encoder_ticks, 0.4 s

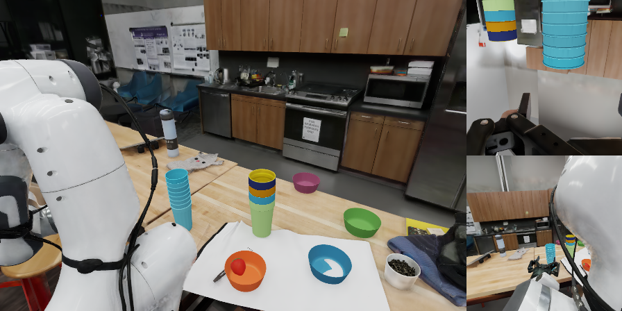R joints 87 15 4 -136 -66 70 155, 322 -249 225, -50 -87 7, 87 -49 2, 88. Camera -299 156 653, 47 -77 -43, -86 -51 -4
3033,2213,2095,506,1298,2844,3807,88

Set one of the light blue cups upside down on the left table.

3040,2230,2081,510,1284,2846,3798,88
